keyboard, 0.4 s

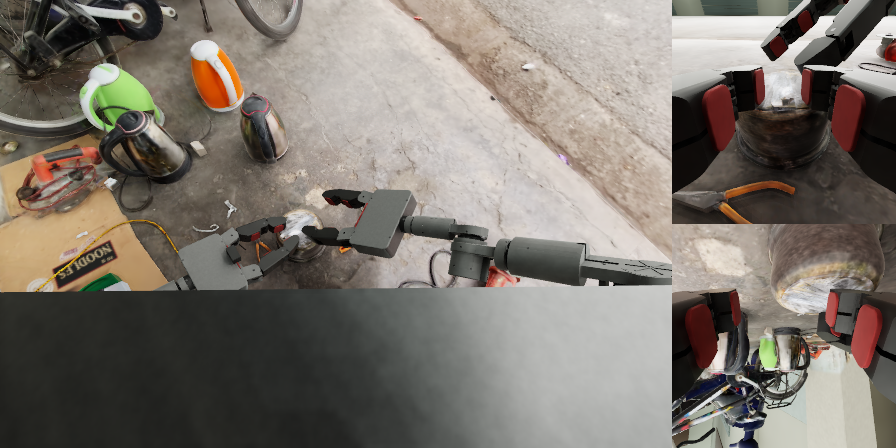R -47 865 419, -75 56 36, -44 -2 -90, 106. L -136 866 361, 80 22 56, 57 5 -82, 56. Base. Camera 974, 0 91 41, 100 0 0

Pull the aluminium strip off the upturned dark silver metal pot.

R> d1 f2 s1 l1 L> a3 s4 x4
